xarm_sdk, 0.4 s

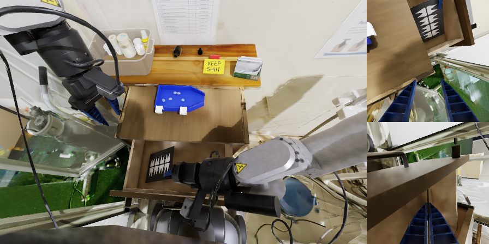R 171 95 -80, -4 79 -62, 11 62 78, 3. L 310 265 50, -36 -14 -92, -90 30 31, 44. Camera 135 -10 444, 39 13 -91, 10 -99 -9
right.set_servo_cartesian([171.1, 95.3, -79.8, 128.2, -6.5, 177.9])
right.set_gripper_position(25)
left.set_servo_cartesian([309.5, 265.1, 49.7, 161.4, -13.5, -103.7])
left.set_gripper_position(365)

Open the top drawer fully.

right.set_servo_cartesian([171.6, 94.1, -78.8, 128.2, -6.4, 177.9])
right.set_gripper_position(441)
left.set_servo_cartesian([309.7, 265.1, 49.6, 161.4, -13.4, -103.8])
left.set_gripper_position(371)
